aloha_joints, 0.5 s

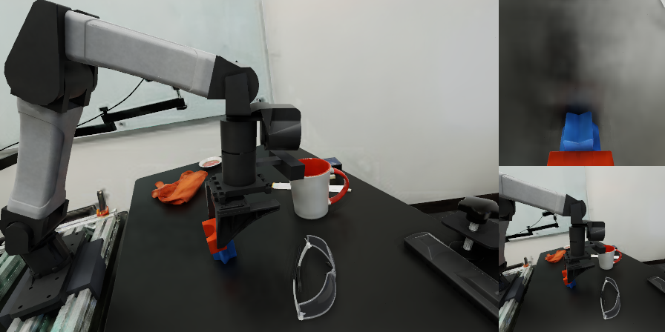R joints -19 124 99 -74 3 -16, 309 -129 69, -17 1 -99, -5 -100 0, 74. Camera 277 -488 335, 27 87 -41, 92 -36 -16
[-0.337, 2.168, 1.731, -1.298, 0.044, -0.282, 1.00]

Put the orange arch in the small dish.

[-0.333, 2.192, 1.725, -1.303, 0.056, -0.285, 1.00]
